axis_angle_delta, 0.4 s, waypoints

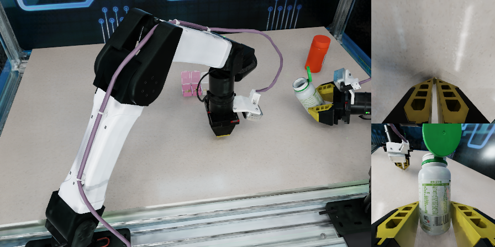R 307 -289 52, 47 84 -26, 88 -44 17, 49. L 272 -31 15, 0 -6 -100, -100 0 0, 6. Camera -294 136 620, 71 -9 -70, -14 -99 -1

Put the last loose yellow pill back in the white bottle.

right position: 0.1 0.3 0.1; rotation: -0.57 -0.37 0.73 0.2; gripper: 3.5
left position: 0.2 -0.3 4.6; rotation: -0.76 -0.15 0.63 1.7; gripper: 0.0
